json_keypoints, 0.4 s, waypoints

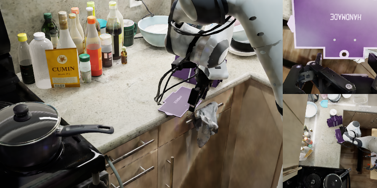R 514 -211 9, 16 6 -98, 35 -94 0, 88. Camera -243 638 764, 66 -52 -54, -62 -78 0
{"arm": {"points": [494.5, -217.6, 126.8, 495.1, -159.8, 8.5, 533.2, -261.3, 8.8]}}

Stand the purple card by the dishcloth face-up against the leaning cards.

{"arm": {"points": [461.0, -224.5, 141.6, 469.3, -169.6, 22.2, 521.8, -264.0, 31.7]}}
